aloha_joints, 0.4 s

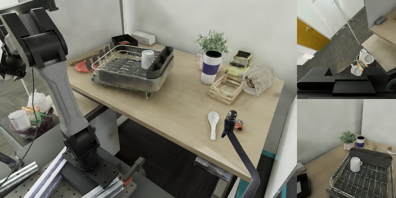R joints 79 104 75 -8 -8 34, 46 493 357, 1 80 -60, 76 -40 -51, 31. Camera -204 -362 784, 66 44 -61, 56 -83 1
[1.381, 1.808, 1.300, -0.144, -0.138, 0.592, 0.42]

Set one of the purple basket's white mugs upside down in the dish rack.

[1.425, 2.188, 1.610, -0.255, 0.040, 0.750, 0.44]
